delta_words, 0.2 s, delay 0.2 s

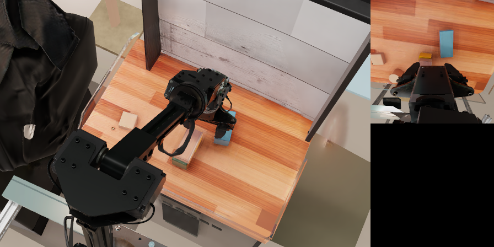R 33 805 317, -1 100 1, 95 1 -31, 49. Camera 887, 0 93 37, 100 0 0

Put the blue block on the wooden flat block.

R right 40 down 22 away 19 ccw 5 open 3
